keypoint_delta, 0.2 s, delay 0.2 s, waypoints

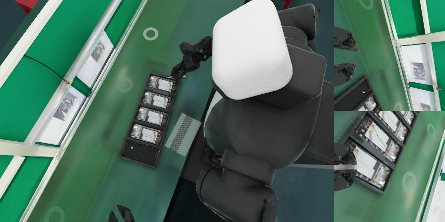R 32 885 436, -65 73 -23, -27 6 96, 8. L -185 716 -180, -58 60 55, 71 4 70, 22. Camera 959, 0 97 26, 100 0 0

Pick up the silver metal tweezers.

R480481467460460513471465498 L500500500497499497504500503
